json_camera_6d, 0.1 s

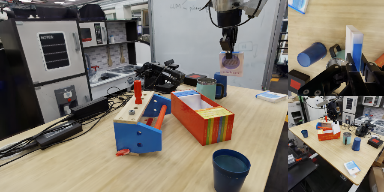R 328 -159 685, 28 80 53, -58 58 -57, 15. Camera 360, -5 -93 -36
{"arm": {"position": [0.328, -0.159, 0.685], "rotation": [0.764, 0.153, -0.626, -0.582, 0.581, -0.569], "gripper": 0.015}}

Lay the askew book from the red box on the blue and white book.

{"arm": {"position": [0.410, -0.175, 0.718], "rotation": [0.695, 0.160, -0.701, -0.578, 0.704, -0.413], "gripper": 0.000}}
